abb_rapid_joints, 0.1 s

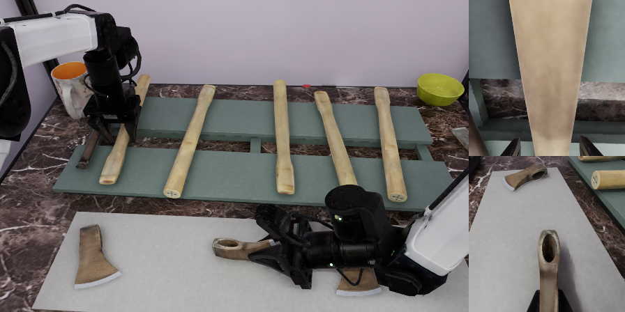R joints 61 118 36 55 -20 -10, 187 11 30, 15 90 -41, 99 -17 0, 13. L joints -12 137 121 -75 0 -13, 449 312 53, -4 1 -100, 3 -100 -1, 49. Camera -120 30 562, 71 4 -70, 5 -100 -1
T_ROB_R: MoveAbsJ [61.3,118.2,36.5,55.2,-20.4,-10.0], vmax, fine, tool0;
T_ROB_R: g_MoveTo 13.3;
T_ROB_L: MoveAbsJ [-11.7,137.1,120.6,-75.2,-0.2,-12.9], vmax, fine, tool0;
T_ROB_L: g_MoveTo 49.4;

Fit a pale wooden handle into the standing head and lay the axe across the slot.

T_ROB_R: MoveAbsJ [61.4,117.7,36.6,53.8,-20.1,-9.6], vmax, fine, tool0;
T_ROB_R: g_MoveTo 0.0;
T_ROB_L: MoveAbsJ [-11.7,137.7,119.9,-75.1,0.0,-12.9], vmax, fine, tool0;
T_ROB_L: g_MoveTo 49.2;
